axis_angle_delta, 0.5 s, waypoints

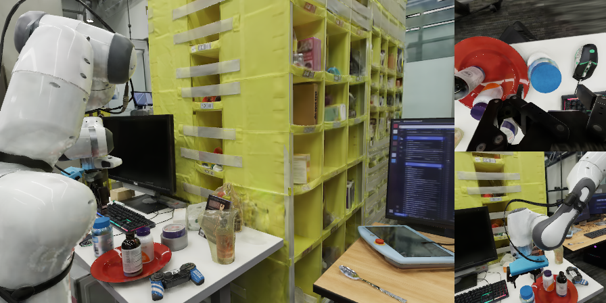R 408 422 164, 1 1 -100, 35 94 1, 88. Camera -182 -480 496, 85 51 -13, 51 -86 -4

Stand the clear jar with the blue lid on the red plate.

position: -0.4 0.1 -4.1; rotation: -0.63 0.77 0.01 0.7; gripper: 8.8
